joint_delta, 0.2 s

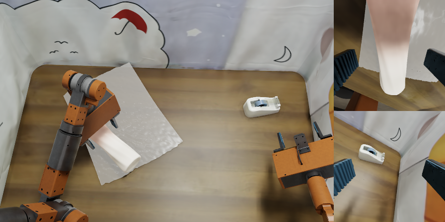R joints 78 -73 -87 -127 5 56 -16, 389 -369 198, 86 -6 -51, 19 -88 44, 88. L joints -104 -110 111 -99 6 122 -71, 403 193 97, -10 -9 -99, 74 -67 -1, 87. Camera 59 -18 1055, 41 1 -91, 4 -100 0

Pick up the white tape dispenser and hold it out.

R592482450520479636419500 L489492501495507511498501
